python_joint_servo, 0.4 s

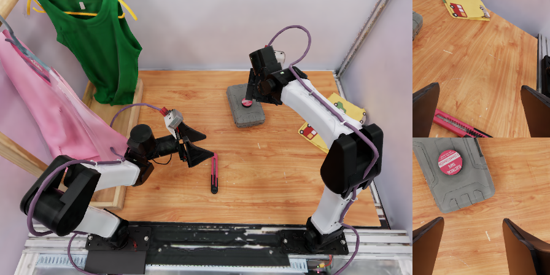R joints 25 106 96 -43 22 27, 437 -159 188, 65 -12 -75, -17 -98 0, 65. L joints -27 84 24 61 45 -23, 258 33 177, 32 -95 0, -87 -29 40, 87. Camera -118 11 854, 51 3 -86, 2 -100 -2
right.servo_j([0.432, 1.842, 1.669, -0.756, 0.393, 0.465])
right.gripper.move(0.065)
left.servo_j([-0.465, 1.472, 0.419, 1.063, 0.792, -0.404])
left.gripper.move(0.087)

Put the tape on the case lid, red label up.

right.servo_j([0.432, 1.842, 1.664, -0.756, 0.393, 0.465])
left.servo_j([-0.539, 1.515, 0.459, 1.068, 0.679, -0.403])
left.gripper.move(0.088)
